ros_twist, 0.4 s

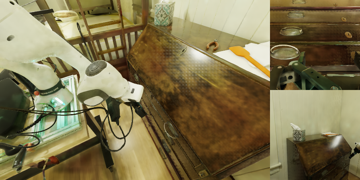R 403 -328 42, 41 -3 -91, 8 100 0, 88. Camera 261 -635 536, 25 65 -72, 89 -44 -9

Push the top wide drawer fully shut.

finished: true
